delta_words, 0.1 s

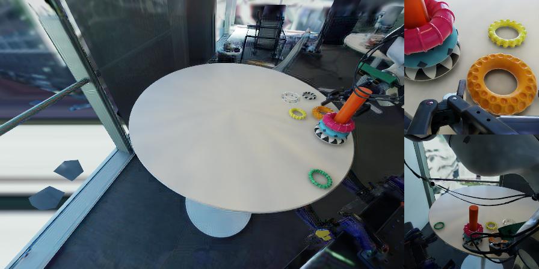R 528 439 554, -81 56 -16, -17 3 99, 88. Camera 462, 0 72 69, 100 0 0

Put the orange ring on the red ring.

R left 2 down 9 away 1 tipaway 2 close 1
